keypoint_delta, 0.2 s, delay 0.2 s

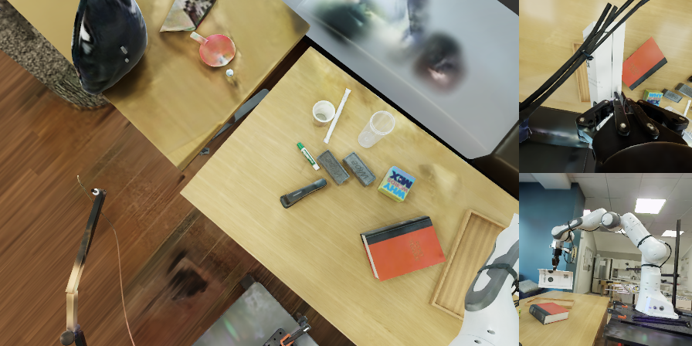R 650 1044 -23, 0 100 0, -89 0 46, 9. Camera 1341, 0 98 20, 100 0 0

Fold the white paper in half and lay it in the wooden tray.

R497500501493500504507499496
